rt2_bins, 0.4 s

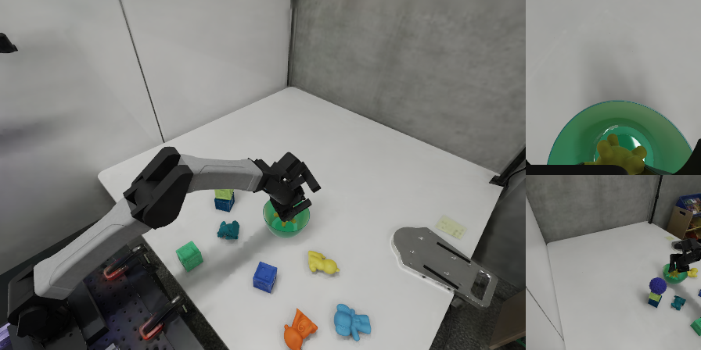R 600 -103 79, 55 -9 -83, -37 -91 -15, 55. Camera 168 -418 741, 52 50 -69, 70 -71 1

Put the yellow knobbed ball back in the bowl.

0 128 128 128 128 128 128 77
